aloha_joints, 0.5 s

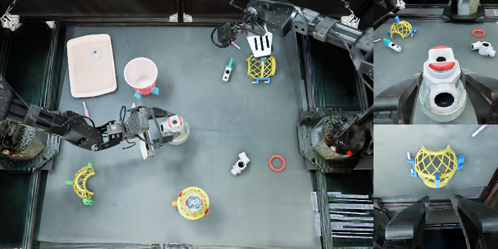R joints -43 7 13 -11 80 -41, 258 -250 125, 2 -26 -97, 100 5 1, 28. L joints -8 10 51 -32 -49 17, 20 14 113, 25 -93 -26, -97 -26 -2, 46. Camera -207 -15 934, 27 -1 -96, 0 -100 1
[-0.148, 0.172, 0.887, -0.556, -0.855, 0.304, 0.77, -0.751, 0.123, 0.226, -0.190, 1.392, -0.722, 0.47]

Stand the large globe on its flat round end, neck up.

[-0.143, 0.189, 0.888, -0.544, -0.862, 0.283, 0.00, -0.751, 0.123, 0.226, -0.190, 1.392, -0.722, 0.46]
